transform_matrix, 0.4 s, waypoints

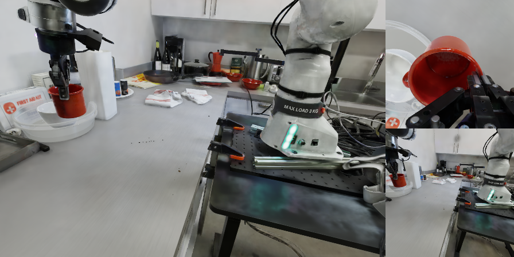R 635 151 194, 14 -2 -99, -55 83 -9, 5. Camera 179 567 373, 17 -87 -45, -97 -23 7
matrix: -0.823 -0.550 0.140 0.635 -0.558 0.830 -0.018 0.151 -0.106 -0.093 -0.990 0.194; gripper: 0.005

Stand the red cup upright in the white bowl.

matrix: -0.790 -0.567 0.234 0.722 -0.592 0.805 -0.047 0.105 -0.162 -0.176 -0.971 0.200; gripper: 0.000
